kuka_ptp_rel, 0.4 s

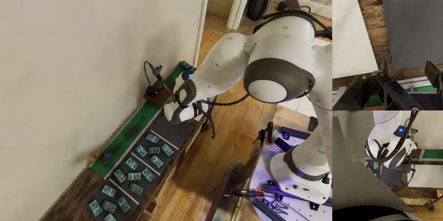R joints 10 40 -8 -126 40 177 -21, 549 -48 91, 17 -5 -98, 25 97 0, 59. Camera 311 430 993, 27 -43 -86, -85 -53 0

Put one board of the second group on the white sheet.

PTP_REL {A1 8.16, A2 1.25, A3 -3.28, A4 1.59, A5 -0.44, A6 -1.82, A7 6.68}
